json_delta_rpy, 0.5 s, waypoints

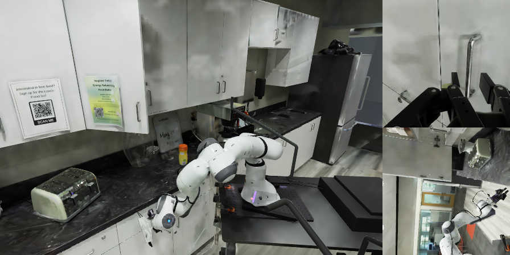R 627 61 -105, 47 -62 -63, 42 -46 78, 33. Camera 302 1081 883, 6 -94 -33, -100 -7 0

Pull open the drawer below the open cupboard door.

{"arm": {"position": {"x": 19.5, "y": -24.4, "z": -21.2}, "rotation": {"roll": -2.8, "pitch": 0.9, "yaw": 0.7}}}
